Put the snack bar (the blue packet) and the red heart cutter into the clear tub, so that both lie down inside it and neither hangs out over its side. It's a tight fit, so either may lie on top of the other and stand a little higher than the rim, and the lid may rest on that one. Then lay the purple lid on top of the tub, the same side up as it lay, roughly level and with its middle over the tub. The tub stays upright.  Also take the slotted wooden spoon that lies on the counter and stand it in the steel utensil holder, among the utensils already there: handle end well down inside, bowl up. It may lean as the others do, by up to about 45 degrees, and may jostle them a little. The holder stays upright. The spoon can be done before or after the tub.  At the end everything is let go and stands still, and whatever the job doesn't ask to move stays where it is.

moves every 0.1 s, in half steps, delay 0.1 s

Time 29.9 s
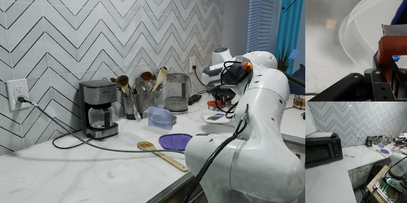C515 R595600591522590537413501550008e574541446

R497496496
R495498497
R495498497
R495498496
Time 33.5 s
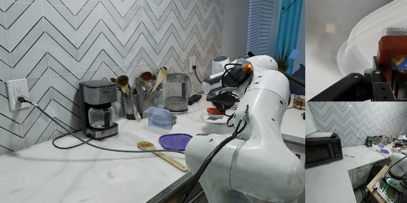C515 R595610590522590537413501550008e576543446

R498500504500500500518
R499500502500500500510
hold
hold
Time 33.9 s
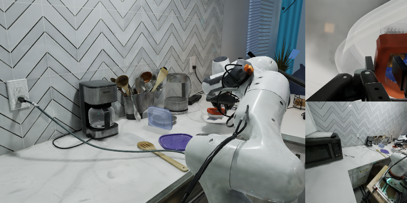C515 R594611591521590537413500550026e576544446

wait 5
R501494498
R501490498
R495472493498498499500
R488456488
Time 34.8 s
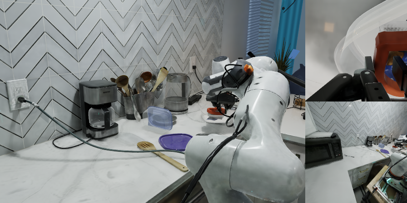C515 R594609591521590537413500550027e576543446

R466436464498490499500
R450420443496484498500
R421422406495476497500
R399432374494472495500
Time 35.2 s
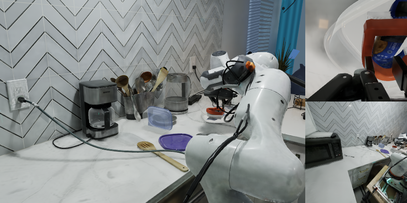C515 R587599590519590540411498546027e576537442

R380456347494466495500
R373480330493464497500e511354361
R373506317493464497500e502366361
R376522314493466497500
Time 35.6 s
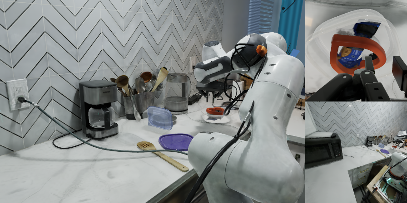C515 R567589576512589544404498529027e578521429

R376534314493466497500
R377540317492466494500
R380542320492466494500
R384544325493468492500
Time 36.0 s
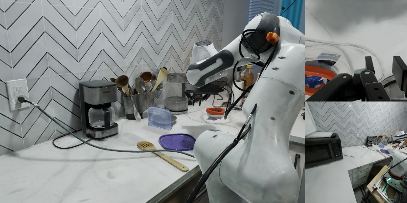C515 R544589555502589545401497511027e577509414

R389546329495468493500
R393552335495468493500e458444407
R396562342495470493500e467458422
R396570348494470495500
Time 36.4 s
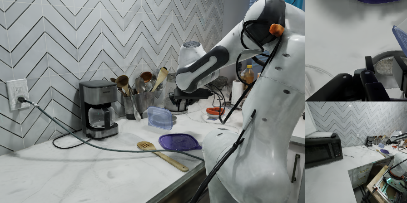C515 R524591534497589545400499494027e573501402

R404584363495472496500
R412596374496476498500
R434602397496484498500
R452602415496490498500
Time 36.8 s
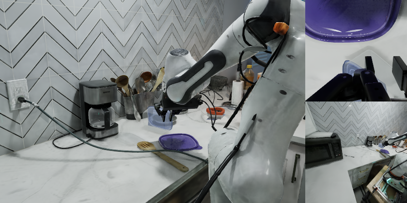C515 R507599517491590543402500479027e570499397

R478584440
R493570459
R504552473
R511542481
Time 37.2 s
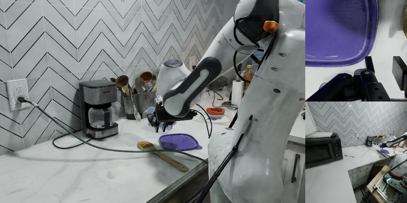C515 R502606511490590543403501476027e566497398

R512534484
R512532484
R512530484
R510530483
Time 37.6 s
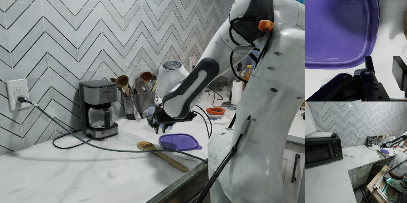C515 R502607511491590543403502476027e564496398

R510526485
R505518489
R503508495
hold
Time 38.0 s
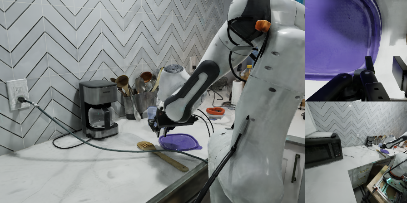C515 R503611509491590542403501477027e563496398

hold
hold
hold
R498504504500498500508
R497510505500498500508
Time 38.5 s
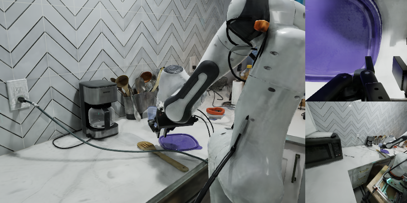C515 R503611509491590542403501477029e562496399

R497526512500498500506
R498540517
R498542517
R500538518
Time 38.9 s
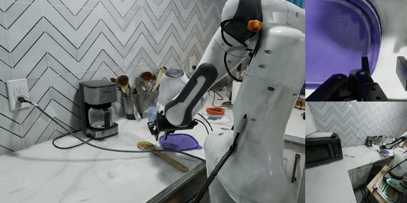C515 R503617510489591541403499476035e559497402

R501522516
R501510516
R503500512
R504502506
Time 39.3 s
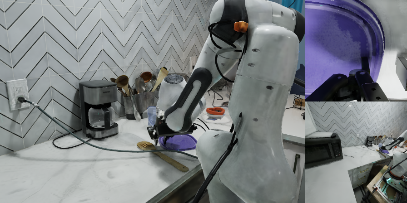C515 R502620511490590542403500475035e555497405

R505500504
R505500504
R505500504498502499464
R505500504498502499464
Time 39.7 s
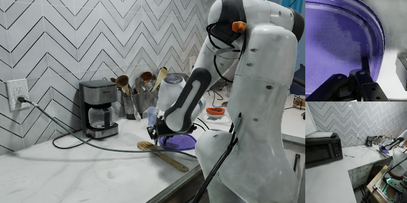C515 R502620512490590542403500476032e554497405

R504502502498500499467
R500502500498500499477
R499502497498500499486
R501502498498500499490
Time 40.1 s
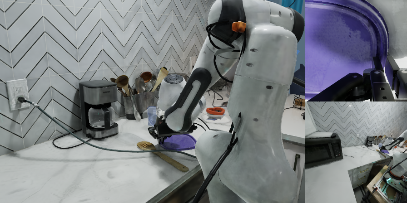C515 R503620512490590542403500476010e554497405

R501502498498500499490
R501502498498500499490
hold
hold
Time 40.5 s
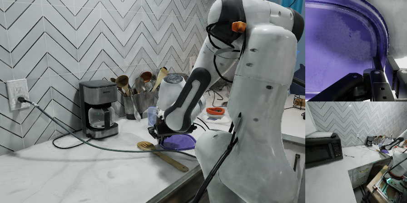C515 R503620512490590542403500476010e554497405

hold
hold
hold
hold
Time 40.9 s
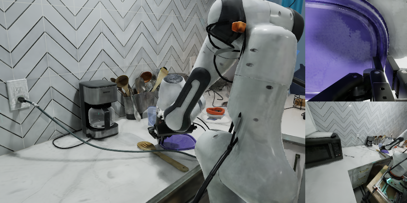C515 R503620512490590542403500476010e554497405

hold
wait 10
R502498496
R502494496
R504472495
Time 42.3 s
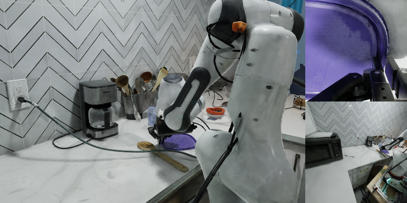C515 R503620512491591541403501476010e555496404

R507452495
R517412502
R526382506505500504490
R540354523505502507490
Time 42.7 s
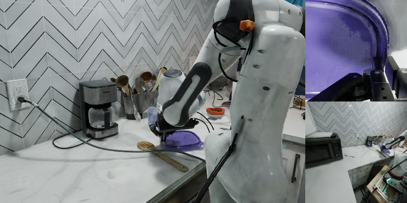C515 R506613510495592540403505477010e560496398

R553332541506502510490
R567340572506504512490
R577360594506504512490
R580398620505504509490
